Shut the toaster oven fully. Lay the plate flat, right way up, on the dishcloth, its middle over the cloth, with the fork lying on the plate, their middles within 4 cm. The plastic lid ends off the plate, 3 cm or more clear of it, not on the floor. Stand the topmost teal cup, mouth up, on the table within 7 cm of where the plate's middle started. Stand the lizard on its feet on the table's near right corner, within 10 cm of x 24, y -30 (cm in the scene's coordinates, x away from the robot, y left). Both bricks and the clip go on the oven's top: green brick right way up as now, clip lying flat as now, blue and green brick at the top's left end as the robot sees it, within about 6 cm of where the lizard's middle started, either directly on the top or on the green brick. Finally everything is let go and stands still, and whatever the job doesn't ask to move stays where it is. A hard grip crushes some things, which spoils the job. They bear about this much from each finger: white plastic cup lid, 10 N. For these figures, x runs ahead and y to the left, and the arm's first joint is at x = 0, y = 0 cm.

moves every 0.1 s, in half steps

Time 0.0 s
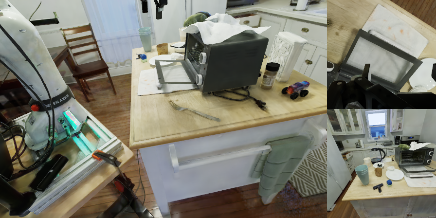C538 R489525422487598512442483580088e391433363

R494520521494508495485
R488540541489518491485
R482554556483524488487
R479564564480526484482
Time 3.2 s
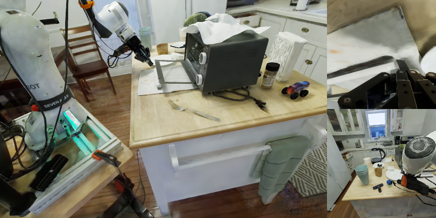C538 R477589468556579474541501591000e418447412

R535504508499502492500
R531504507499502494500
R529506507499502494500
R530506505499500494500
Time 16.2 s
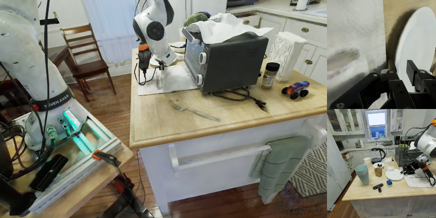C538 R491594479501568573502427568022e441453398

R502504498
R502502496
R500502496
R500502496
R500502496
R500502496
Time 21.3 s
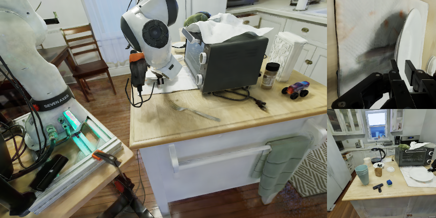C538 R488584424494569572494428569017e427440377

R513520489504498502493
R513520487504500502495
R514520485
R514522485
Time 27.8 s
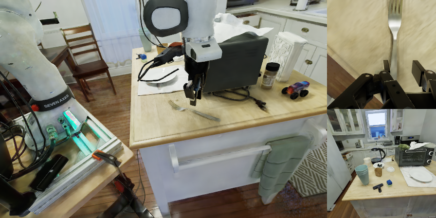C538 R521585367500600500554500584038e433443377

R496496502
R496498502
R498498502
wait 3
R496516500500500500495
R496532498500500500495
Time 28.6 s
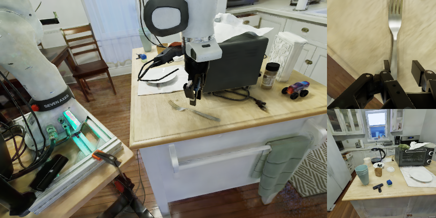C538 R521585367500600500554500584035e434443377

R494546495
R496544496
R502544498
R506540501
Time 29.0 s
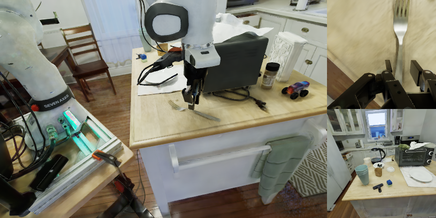C538 R519590366497600499554502584033e436445378

R510538503
R510536505503500494500
R512536503503498494500
R512534503505498494500
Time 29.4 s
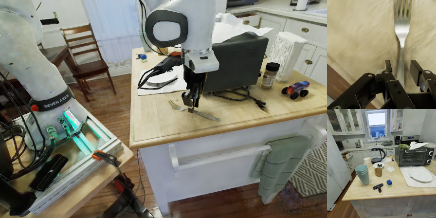C538 R519593366497600498555503584033e438446379

R512534503505498494500
R512528501505498494500
R514522499503498494500
R514518499503498494500
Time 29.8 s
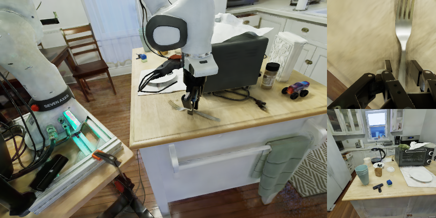C538 R519596366497600498555503584033e440447379

R516514502503498494500
R514512501503498494500
R514512501503498494500
R512512501
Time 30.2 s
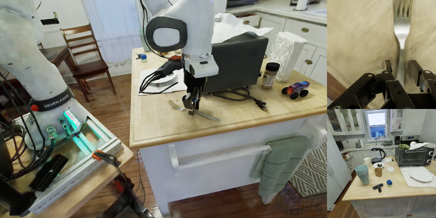C538 R520596366499600499554501584033e440448379

R508510499
R504506498
hold
hold
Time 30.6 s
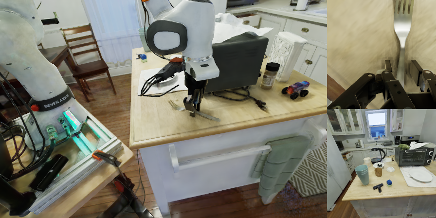C538 R521598366500600499554501584033e442449379

R500496502
R500496502
hold
R498498502
R496498502
R496498502
R496498502
R496498502
R496498502502502500467
R496498502502502500467
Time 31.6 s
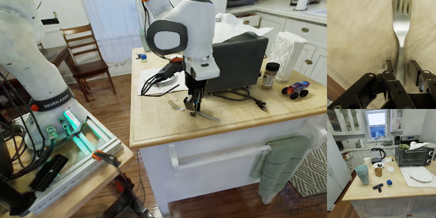C538 R521598366500600500554500584026e442449379

R496498502500500500469
R496498500500500500479
R496498500500500500489
R496498500500500500490
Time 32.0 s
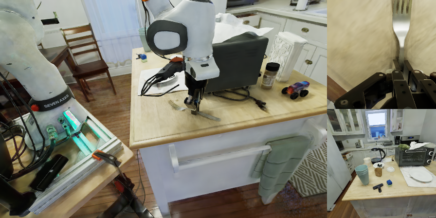C538 R521598366500600500554500584010e442449379

R496498500500500500490
R496498500500500500490
hold
hold
hold
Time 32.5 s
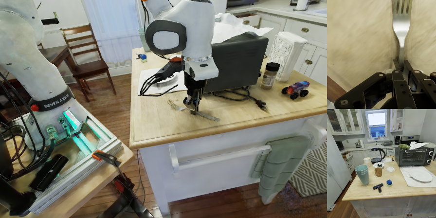C538 R520597366500600500555500584010e441448379

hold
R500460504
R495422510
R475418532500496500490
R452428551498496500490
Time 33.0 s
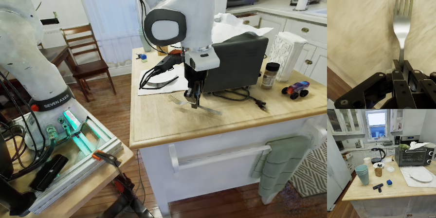C538 R521590369502600501553499585006e436445378

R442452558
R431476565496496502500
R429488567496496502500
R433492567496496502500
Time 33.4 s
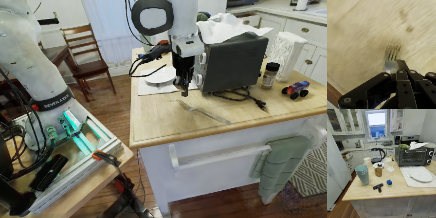C538 R512585380501600500550499587000e427440378

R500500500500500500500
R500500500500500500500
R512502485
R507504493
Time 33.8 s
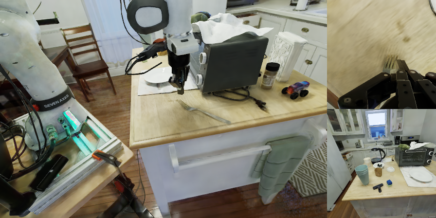C538 R510585382501600501549499587000e425439378

R506504497
R506504497
R530504479502506498514
R554504459506510497512
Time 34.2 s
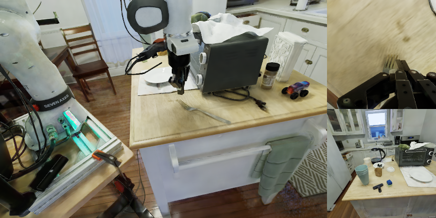C538 R510585382501600501550499587002e425439378

R559504456506510497510
R570506445504512496513
R570510447504512496512
R567512455504512498512
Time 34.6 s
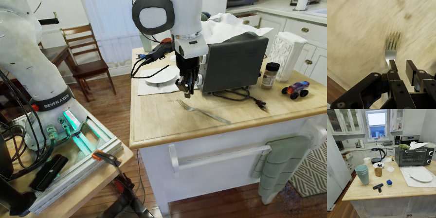C538 R517583375505600505555493583020e427440377

R552514467504508500500
R547514473504506500512
R540514478504506502512
R538512480504504502512
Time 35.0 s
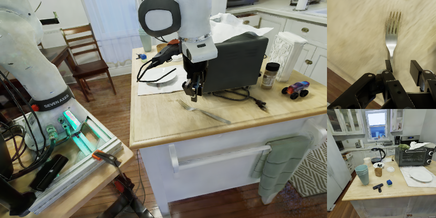C538 R523583370507599507559490580035e431442377

R534512481504504502500
R530512485
R527512489504504504500
R527512491504504504500
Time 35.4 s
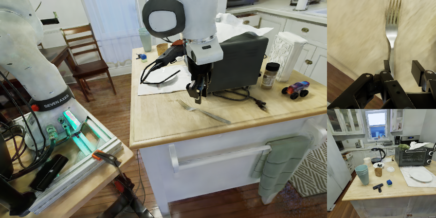C538 R527583367508599508560489579037e433443376

R527512491504504504500
R525512493
R519512496
R514512499
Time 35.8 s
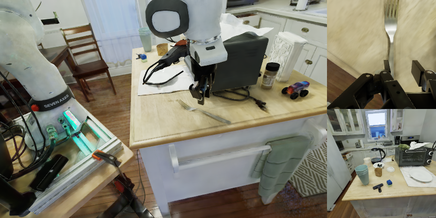C538 R529583365509599508561488578037e435444376

R512512501
R510510503
R510510503
R510510501
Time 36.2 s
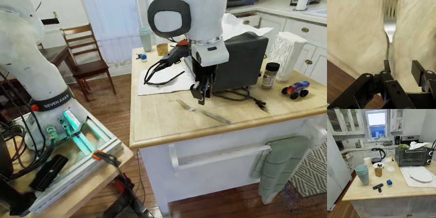C538 R529584366508599508561489578037e436444376

R508508501
R504506498
hold
hold
